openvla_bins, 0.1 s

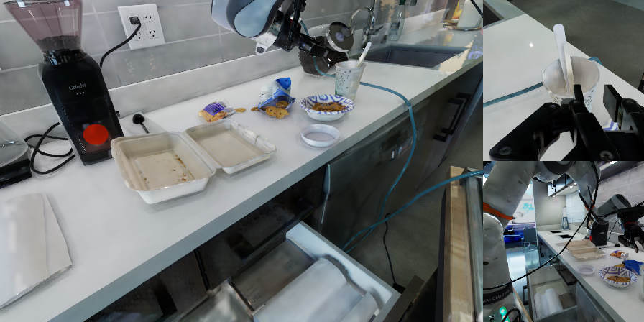R 251 -312 683, 93 23 29, 8 65 -75, 24. Camera 301, -8 -83 -56

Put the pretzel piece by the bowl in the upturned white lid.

123 130 127 134 130 141 73
